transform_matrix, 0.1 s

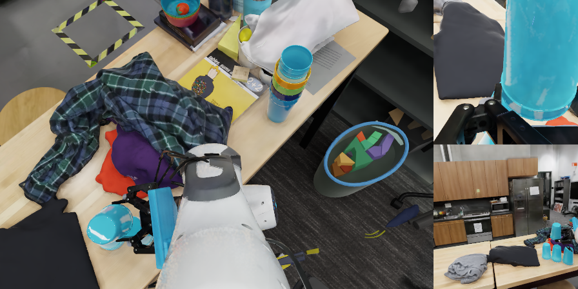R 83 394 189, -62 69 -37, 63 72 29, 73. Camera 123 149 909, 30 26 -92, 65 -76 0
matrix: -0.468 0.630 -0.620 0.083 0.049 0.719 0.694 0.394 0.883 0.294 -0.367 0.189; gripper: 0.073

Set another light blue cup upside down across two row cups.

matrix: -0.338 0.694 -0.636 0.068 0.227 0.716 0.660 0.412 0.913 0.079 -0.399 0.164; gripper: 0.033
